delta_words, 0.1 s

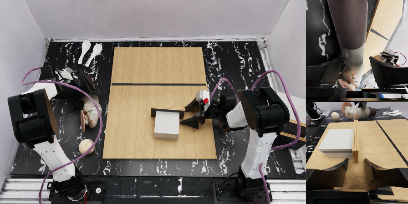R 131 921 487, -99 13 9, 9 1 100, 54. L -269 909 563, 52 72 46, 69 -68 27, 90. Camera 953, 0 86 51, 100 0 0

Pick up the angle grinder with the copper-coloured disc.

R right 0 open 1 L left 6 down 6 near 1 tipnear 3 ccw 1 tipleft 10 close 1
